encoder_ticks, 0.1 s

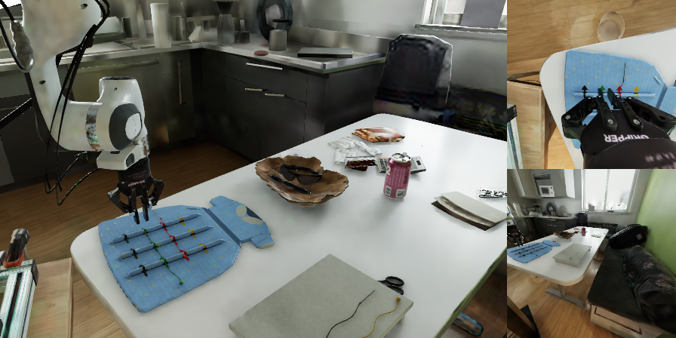R joints 31 21 14 -143 -20 164 141, 306 350 45, 1 1 -100, 98 21 1, 20. Camera 277 -510 572, 32 84 -44, 93 -36 0
2402,2284,2213,423,1824,3919,3652,20

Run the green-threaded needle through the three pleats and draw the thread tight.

2412,2296,2214,441,1831,3904,3664,20
